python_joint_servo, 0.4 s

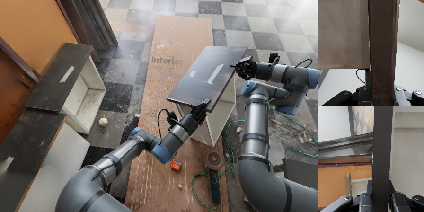R joints -105 -139 -46 -49 152 34, 859 -378 496, 50 78 -38, -15 -36 -92, 22. L joints -114 -126 -98 48 77 -116, 637 -246 486, 80 -60 7, 19 36 91, 22. Camera 256 -72 1091, 49 5 -87, 11 -99 0
right.servo_j([-1.836, -2.426, -0.803, -0.857, 2.654, 0.600])
right.gripper.move(0.022)
left.servo_j([-1.987, -2.194, -1.711, 0.833, 1.345, -2.018])
left.gripper.move(0.022)

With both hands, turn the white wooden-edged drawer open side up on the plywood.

right.servo_j([-1.842, -2.428, -0.792, -0.884, 2.655, 0.572])
right.gripper.move(0.000)
left.servo_j([-2.022, -2.195, -1.700, 0.826, 1.403, -2.012])
left.gripper.move(0.000)
